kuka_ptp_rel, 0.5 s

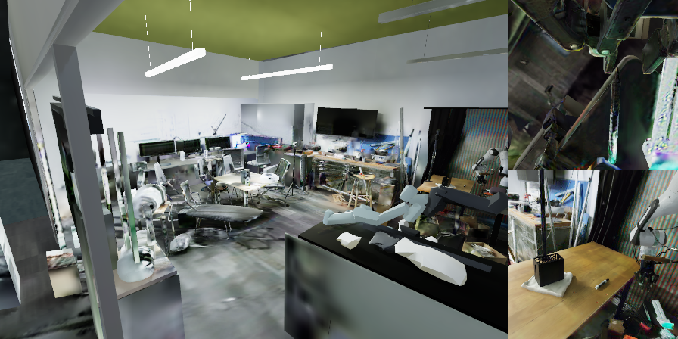R joints -32 22 -16 -131 9 115 -4, 238 -255 33, -36 48 -80, -80 -60 0, 30. Camera -24 4896 1231, 71 -66 -25, -68 -73 0

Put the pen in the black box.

PTP_REL {A1 -0.20, A2 0.85, A3 0.78, A4 -3.45, A5 1.21, A6 4.56, A7 -0.49}
GRIP(30.0)
